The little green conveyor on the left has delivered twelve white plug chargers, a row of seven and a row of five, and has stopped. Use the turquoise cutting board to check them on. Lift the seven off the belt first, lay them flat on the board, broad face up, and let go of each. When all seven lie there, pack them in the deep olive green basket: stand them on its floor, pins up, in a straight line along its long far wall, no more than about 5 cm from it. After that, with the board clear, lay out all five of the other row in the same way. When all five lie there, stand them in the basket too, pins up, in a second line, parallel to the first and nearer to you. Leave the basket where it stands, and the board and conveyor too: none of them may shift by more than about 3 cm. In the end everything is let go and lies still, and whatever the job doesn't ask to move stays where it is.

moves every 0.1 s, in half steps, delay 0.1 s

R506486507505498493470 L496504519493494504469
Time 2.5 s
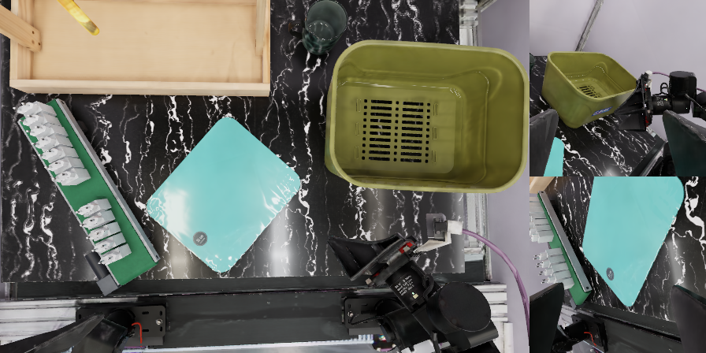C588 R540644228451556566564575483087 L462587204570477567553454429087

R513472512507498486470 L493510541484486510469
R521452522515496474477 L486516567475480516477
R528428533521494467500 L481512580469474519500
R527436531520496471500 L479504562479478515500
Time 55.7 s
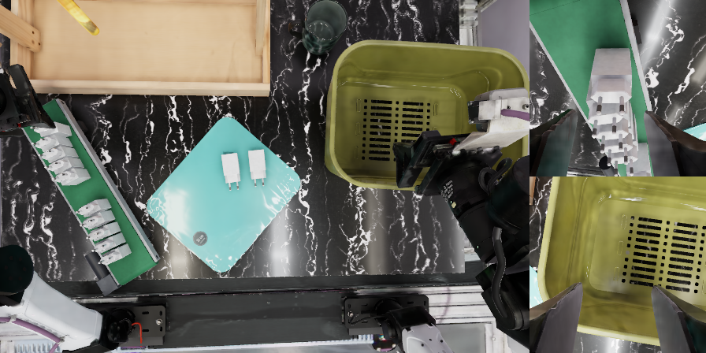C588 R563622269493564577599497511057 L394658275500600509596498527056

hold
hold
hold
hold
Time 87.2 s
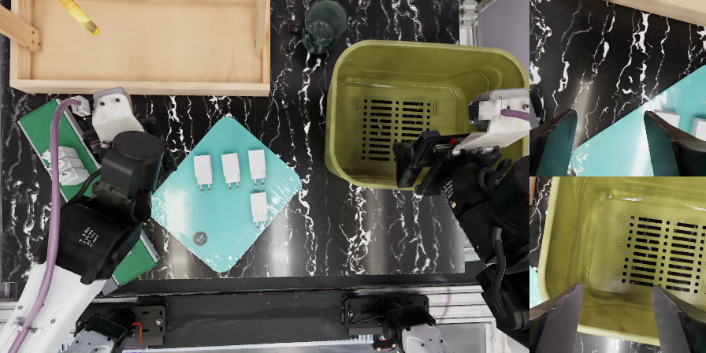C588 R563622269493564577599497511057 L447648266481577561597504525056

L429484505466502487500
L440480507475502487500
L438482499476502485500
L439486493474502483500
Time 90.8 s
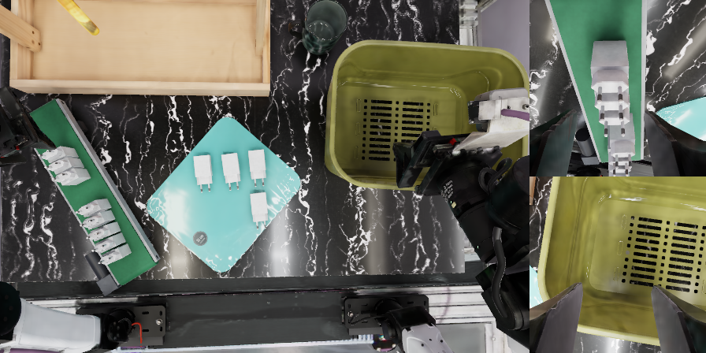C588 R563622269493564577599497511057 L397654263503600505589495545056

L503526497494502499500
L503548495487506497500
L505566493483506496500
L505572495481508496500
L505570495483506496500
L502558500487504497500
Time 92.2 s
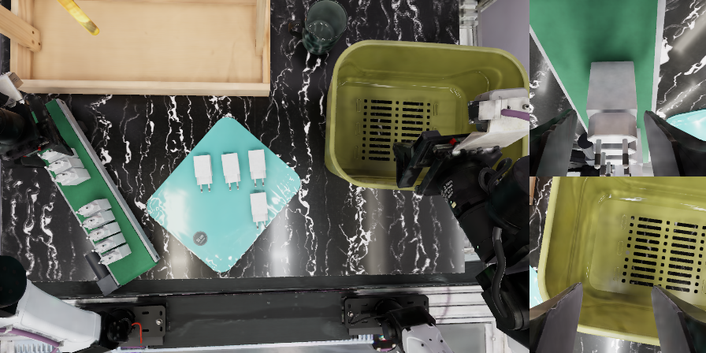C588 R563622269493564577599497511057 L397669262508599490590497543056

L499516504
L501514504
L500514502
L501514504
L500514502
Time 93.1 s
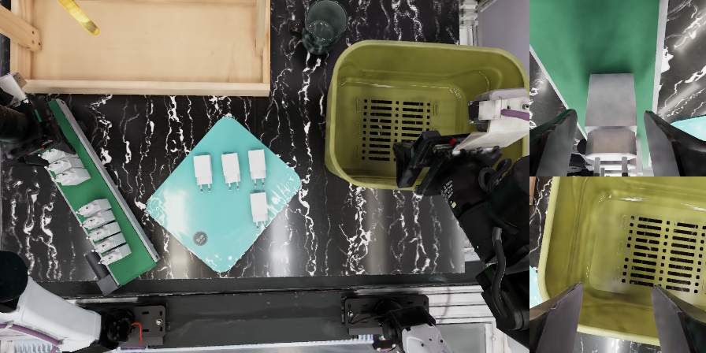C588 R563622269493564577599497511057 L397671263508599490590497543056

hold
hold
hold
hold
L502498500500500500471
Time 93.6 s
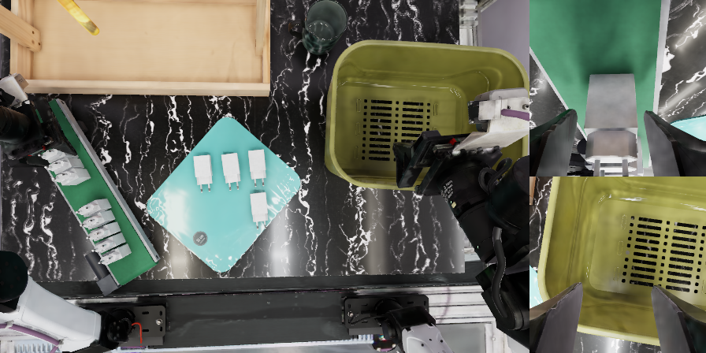C588 R563622269493564577599497511057 L397671262508599489590497543056

L502498500500500500471
L500498500500500500479
L500498500500500500492
L500498500500500500492
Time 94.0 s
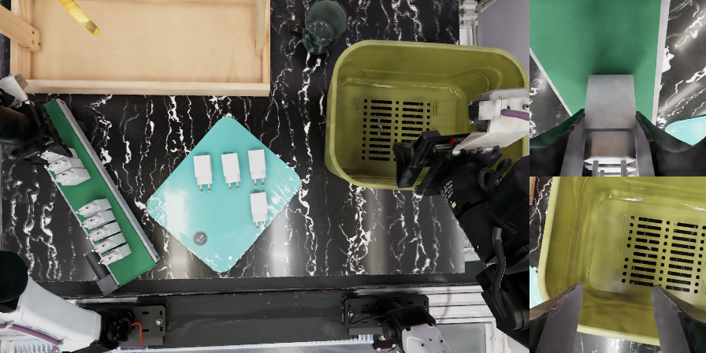C588 R563622269493564577599497511057 L397671262508599489590497543036

L500498500500500500492
L499468504509500502490
L497438507518500506490
L506414517529502512490
L514390528539504518490
L532384534548506524490
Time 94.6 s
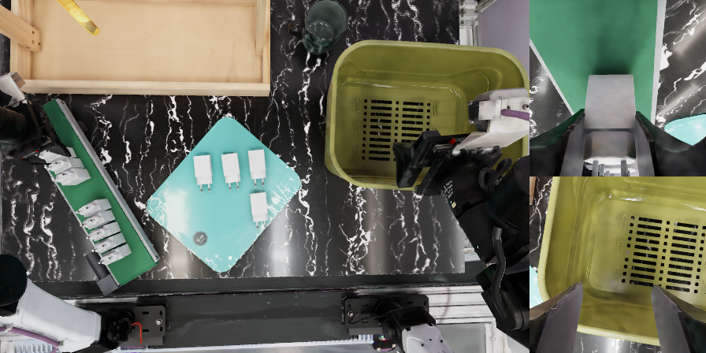C588 R563622269493564577599497511057 L398666263506600495591497542036

L546392539551506528490
L559416534550506530490
L564432537552506532490
L569448534552506532490
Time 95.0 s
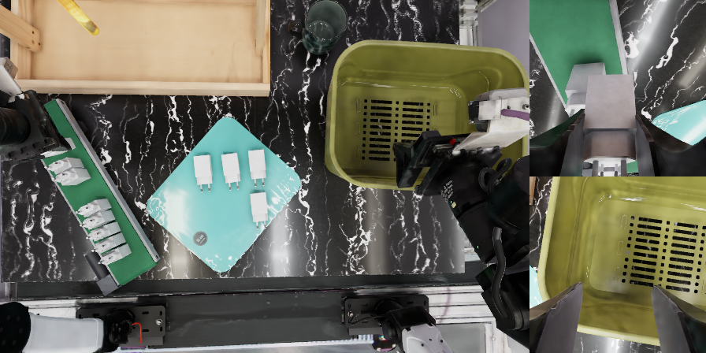C588 R563622269493564577599497511057 L408654265495599514594500534036

L571452534556504531490
L547456535548500524490
L547458535552498521490
L550462532554498521490
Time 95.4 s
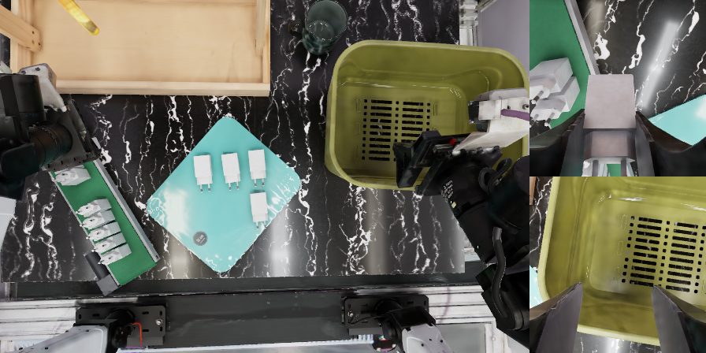C588 R563622269493564577599497511057 L421652265486594530596506527036

L548470524549498520490
L562468521551502519490
L566464529557502516490
L559470524554500515490
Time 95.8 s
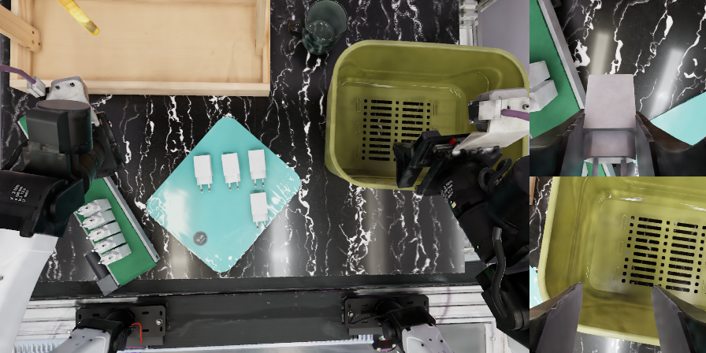C588 R563622269493564577599497511057 L432655262480587544597511523036

L565470518556500512490
L567470518559500509490
L567470516559498507490
L570472511561500505490
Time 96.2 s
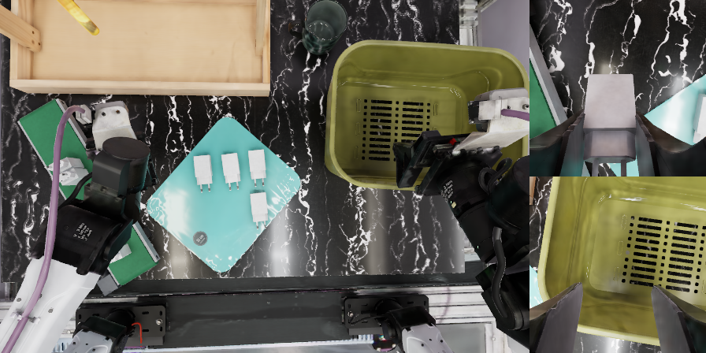C588 R563622269493564577599497511057 L444659258478578559597515517036

L570470513562498503490
L569474507562498501490
L570472503561498497490
L572472501562498494490
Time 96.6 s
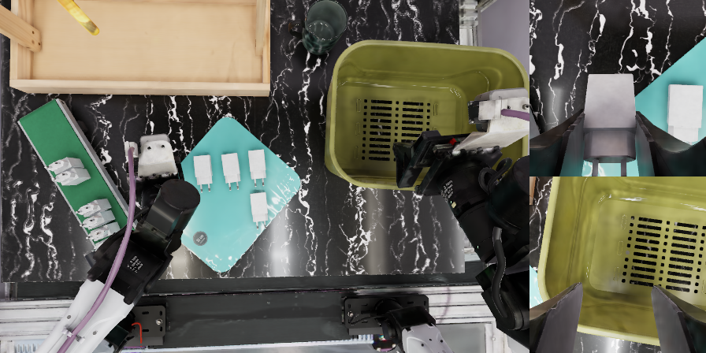C588 R563622269493564577599497511057 L456663254479565573598518512036

L571472497562496492490
L572472492561496489490
L571476488558496485490
L566486485554494486490
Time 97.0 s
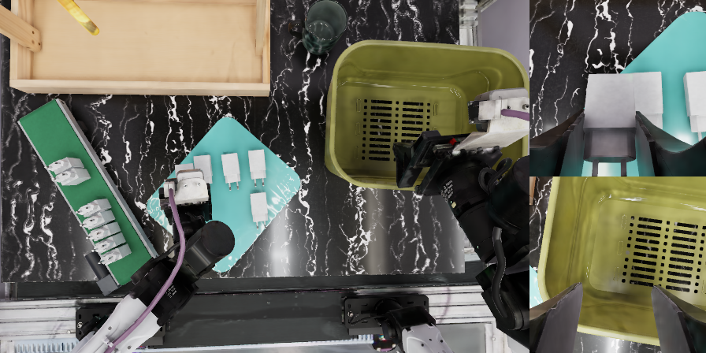C588 R563622269493564577599497511057 L467666249485549586598517508036

L563496478550494485490
L559498473548494483490
L553494472545494482490
L551498470542492478490
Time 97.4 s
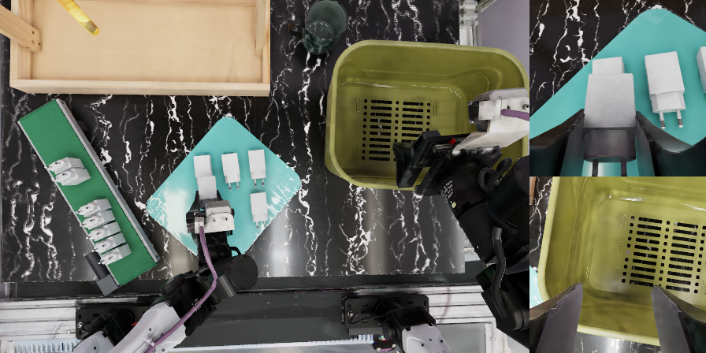C588 R563622269493564577599497511057 L477672242490535593599516505036

L550502466542492476490
L541500473536492478490
L533506474530492479490
L525502482526490478490
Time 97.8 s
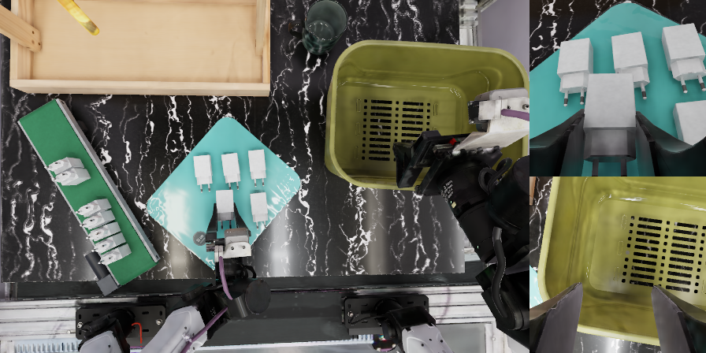C588 R563622269493564577599497511057 L485677235494523597599512503036

L521504485524490480490
L512510491519490484490
L503510497513490487490
L497506503512490487490
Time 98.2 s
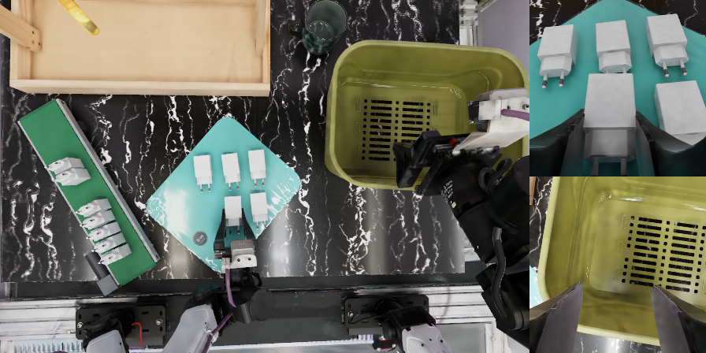C588 R563622269493564577599497511057 L488682233495518598600508504036

L497500505510492488490
L497504505508492490490
L497502503507494492490
L497504503507494494490
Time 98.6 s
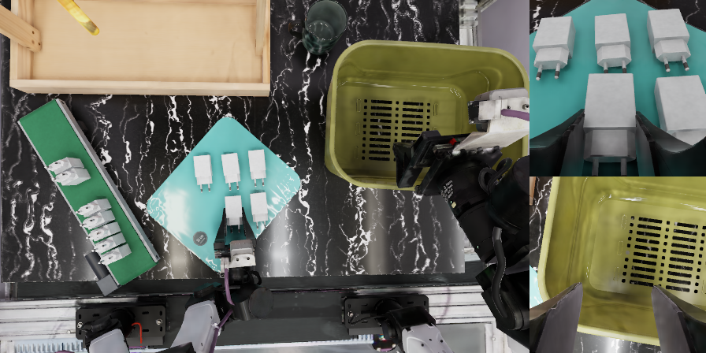C588 R563622269493564577599497511057 L488684233494516598600505505036

L497504503507494494490
L495504503505494495490
L495496503505494495490
L497496503503494497490
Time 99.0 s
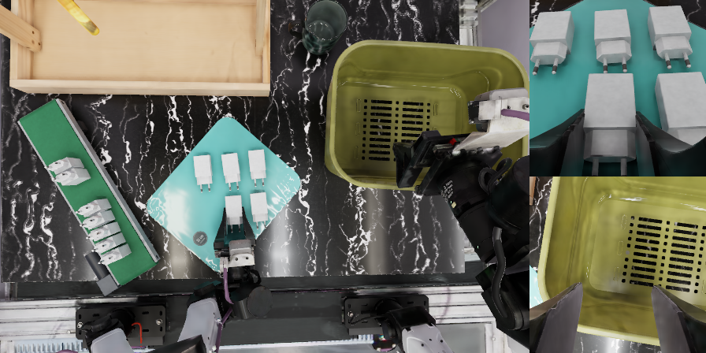C588 R563622269493564577599497511057 L488686233494515599600504506036

L497496503503494497490
L497496503503494497490
L497496503504494499490
L497496503504496499490
L498496502
hold
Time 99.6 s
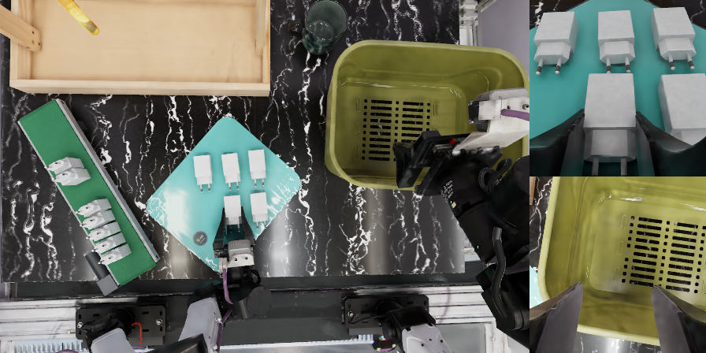C588 R563622269493564577599497511057 L488686233492514599600503507036

L500496502
hold
hold
hold
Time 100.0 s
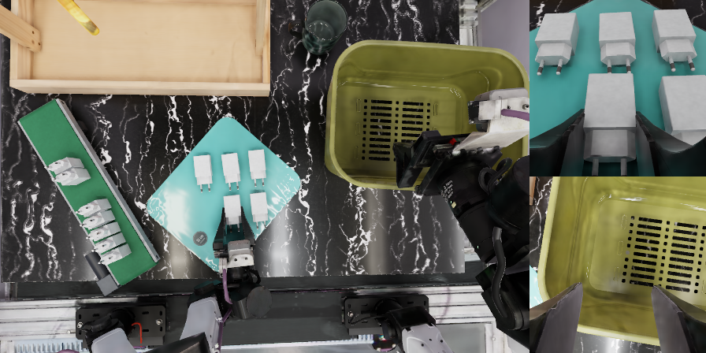C588 R563622269493564577599497511057 L488685233492514599600503508036

hold
hold
hold
L500506500
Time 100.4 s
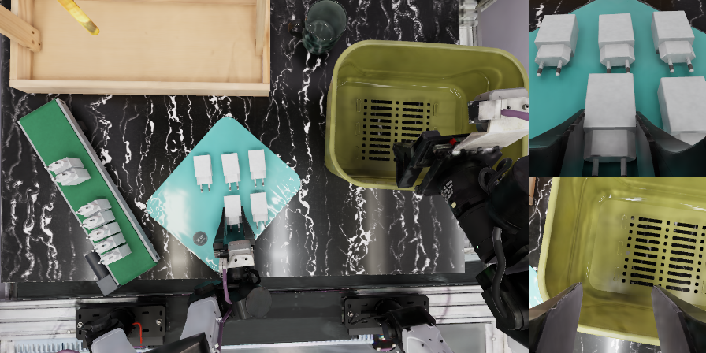C588 R563622269493564577599497511057 L488685233492513599600503507036

L500510500
L500508500500500500516
L502504500500500498516
L502504500498500500514
L502504500
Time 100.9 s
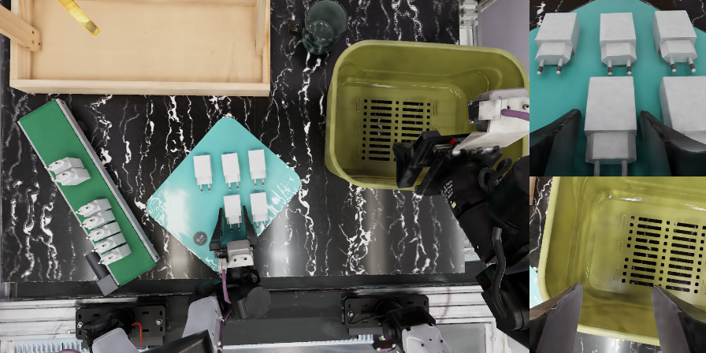C588 R563622269493564577599497511057 L488686233492513599600502508050

L502504500
L502504500
L500504498
L498460498497502505500
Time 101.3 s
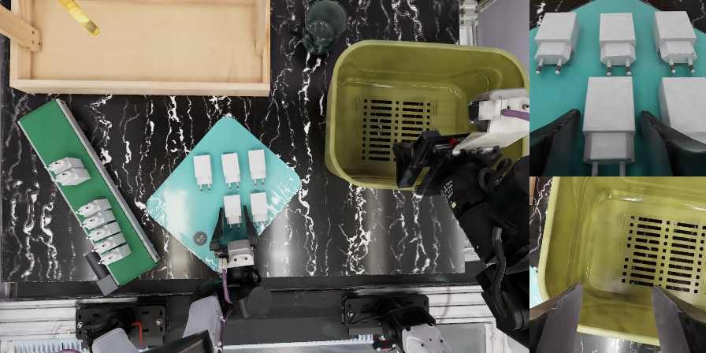C588 R563622269493564577599497511057 L488686234491513599600501509050

L497416497496502509500
L484388512492502510500
L471380525487500507500
L448410544478498511500
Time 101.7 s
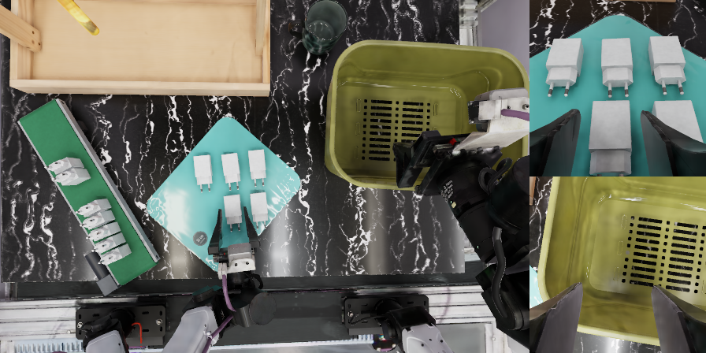C588 R563622269493564577599497511057 L488670234492514599600501508050

L429438559467496519500
L427462559463496516506
L432472552460498513506
L441484540461500509500
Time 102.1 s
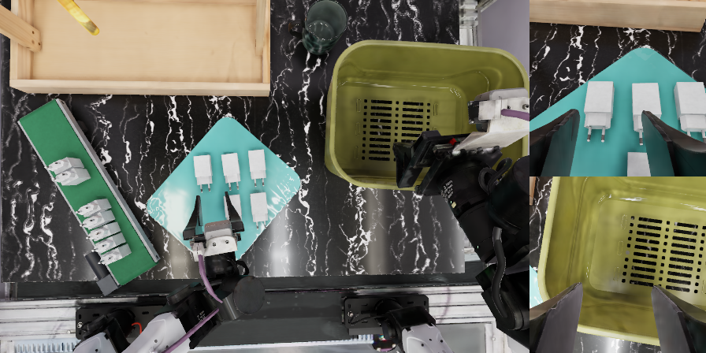C588 R563622269493564577599497511057 L476659245484526595599508515056

L440488536460500505500
L438484534459498501500
L438480534460498496500
L436474533461496492500
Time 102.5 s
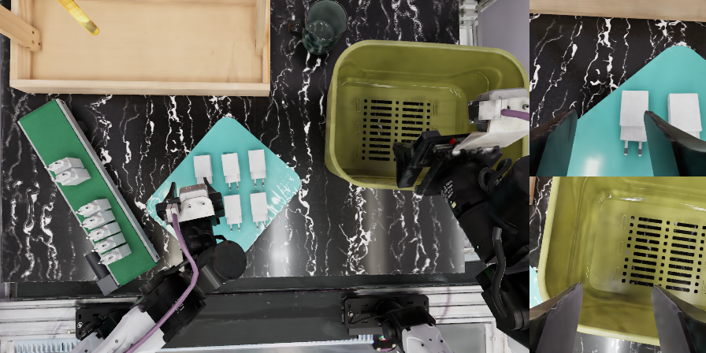C588 R563622269493564577599497511057 L465657251478543587597514518056

L433474529463496492500
L434476525463496492500
L431474521465496489500
L431472519464498487500
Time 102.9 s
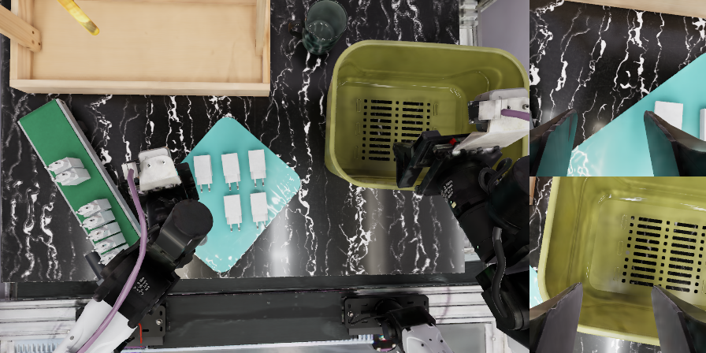C588 R563622269493564577599497511057 L453653256474559576596514523056

L432476517464498487500
L430478516464498487500
L429484514462498486500
L435496510462500488500
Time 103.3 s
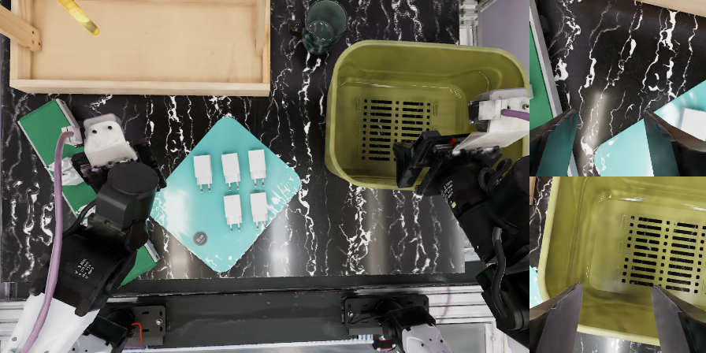C588 R563622269493564577599497511057 L440647260473572564595511528056

L429500505462500486500
L429502501462500484500
L437500502466500483500
L433502503467500479500
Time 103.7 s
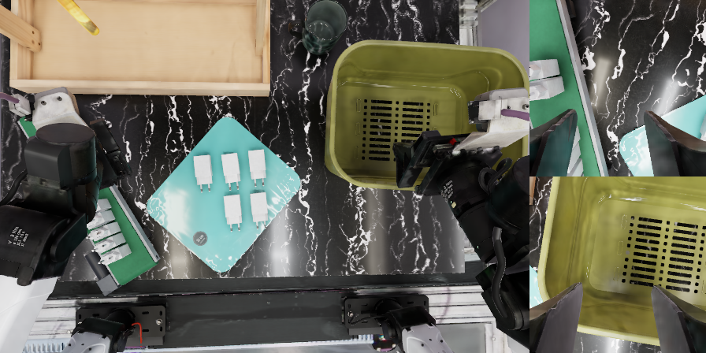C588 R563622269493564577599497511057 L427646261475584548594510533056

L432506497464500477500
L442508496471500478500
L439514493468498476500
L446518489470498474500
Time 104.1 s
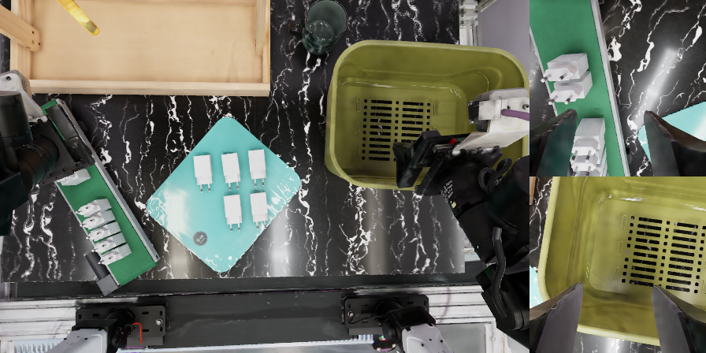C588 R563622269493564577599497511057 L415646260481593532593506537056

L456516493474500475500
L457520493478500476500
L470520492481502478500
L476518495485502479500
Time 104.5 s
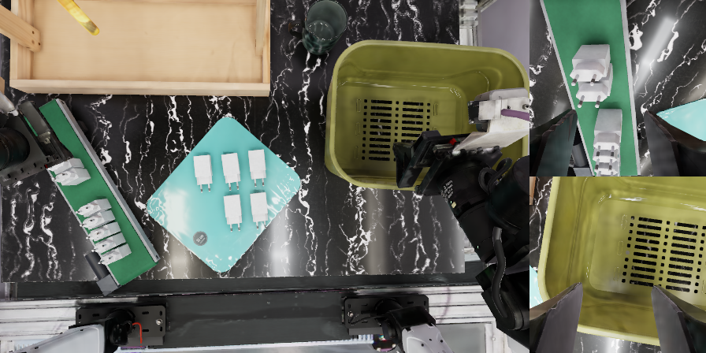C588 R563622269493564577599497511057 L407649258489598518591502542056

L478516501488502482500
L486514501493502485500
L489510505495502487500
L489510506495502489500
